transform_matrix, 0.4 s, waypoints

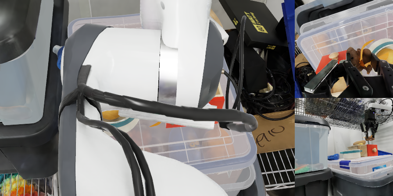R 598 -64 392, 16 0 -99, 21 98 3, 44. Camera 146 -5 1009, 61 -4 -79, -6 -100 0
matrix: -0.963 0.212 0.165 0.598 0.215 0.977 -0.002 -0.064 -0.162 0.033 -0.986 0.392; gripper: 0.044

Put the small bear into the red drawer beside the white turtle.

matrix: -0.867 0.366 0.337 0.659 0.361 0.929 -0.080 -0.139 -0.343 0.052 -0.938 0.392; gripper: 0.042
